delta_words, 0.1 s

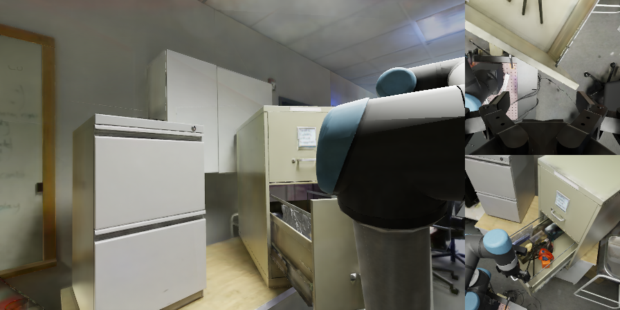R 500 64 628, 14 99 0, 76 -11 64, 85. Camera 539, 0 -3 100, 100 2 0

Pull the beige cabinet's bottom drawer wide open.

R left 14 down 1 away 31 tipaway 2 cw 18 tipleft 5 open 1
